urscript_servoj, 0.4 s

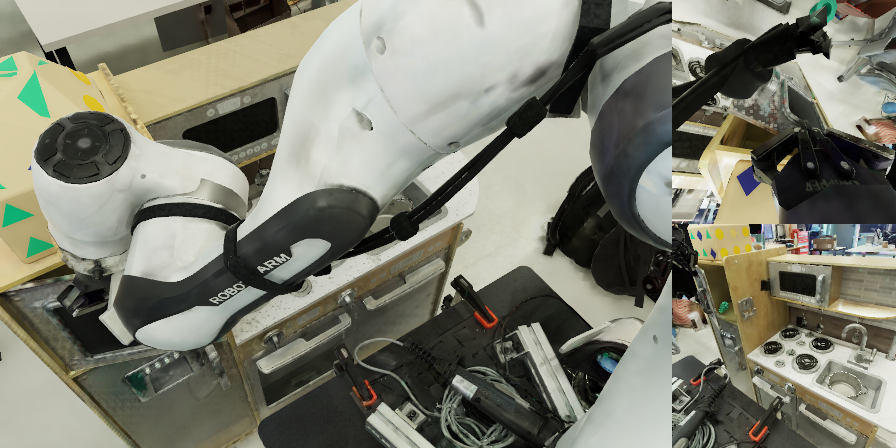R joints 9 11 33 -125 -25 152 37, 479 416 406, 31 14 -94, -40 92 1, 0. Camera 13 347 1006, 54 -31 -78, -50 -87 0
servoj([0.1566, 0.1887, 0.5762, -2.1749, -0.4310, 2.6467, 0.6451])
rq_move(255)

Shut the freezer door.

servoj([0.1663, 0.1876, 0.4983, -2.1871, -0.5578, 2.6947, 0.8071])
